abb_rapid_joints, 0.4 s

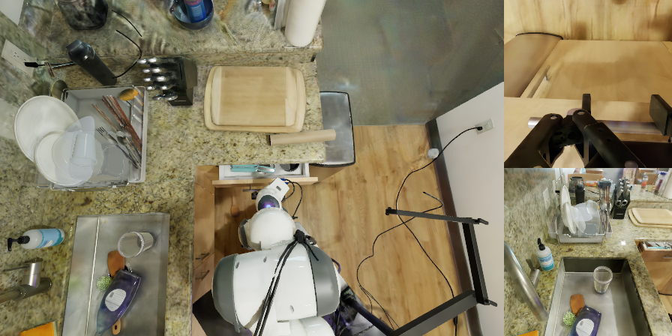R joints -19 28 -14 -153 -9 194 12, 362 -254 60, 15 -19 -97, 59 81 -7, 61. Camera 312 -126 1123, 17 -13 -98, -60 -80 0
MoveAbsJ [-19.5,28.5,-14.1,-153.2,-8.9,194.0,11.9], vmax, fine, tool0;
g_MoveTo 60.7;

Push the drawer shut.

MoveAbsJ [-26.5,35.6,-9.6,-141.3,-10.9,198.0,11.4], vmax, fine, tool0;
g_MoveTo 60.4;
